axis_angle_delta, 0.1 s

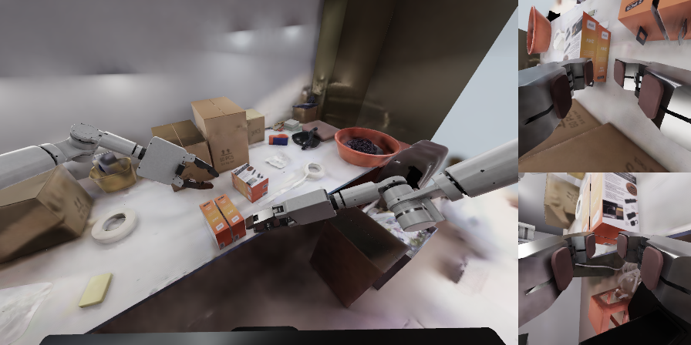R 431 37 102, 5 88 -46, 27 -46 -85, 45. L 660 215 125, 21 -74 -64, -52 47 -71, 45. Base. Camera 56 2 639, 79 1 -62, -1 -100 -2

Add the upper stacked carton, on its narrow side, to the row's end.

right position: -0.1 -0.3 -0.1; rotation: -0.79 -0.53 0.32 2.1; gripper: 4.5
left position: 0.3 0.0 0.1; rotation: -0.56 -0.05 0.83 0.4; gripper: 4.4
base: 0.0 0.0 0.0
